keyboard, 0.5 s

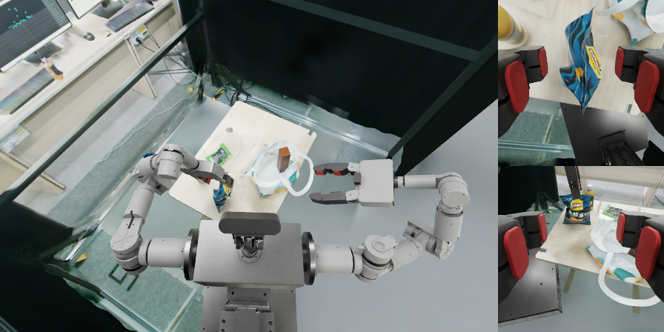R 271 979 436, -85 49 21, 24 0 97, 106. L -161 1147 520, 23 96 16, 94 -17 -30, 106. Camera 1346, -1 88 47, 100 1 0

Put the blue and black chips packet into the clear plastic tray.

L> d6 f23 w8 j1
